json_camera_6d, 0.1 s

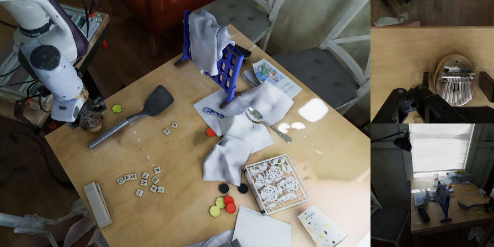R -333 -5 905, 0 45 89, 78 -56 28, 69. Camera 820, 0 -45 -89
{"arm": {"position": [-0.333, -0.005, 0.905], "rotation": [-0.622, -0.702, 0.348, 0.783, -0.555, 0.280], "gripper": 0.069}}

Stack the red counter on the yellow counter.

{"arm": {"position": [-0.333, -0.008, 0.901], "rotation": [-0.622, -0.702, 0.348, 0.783, -0.555, 0.280], "gripper": 0.072}}
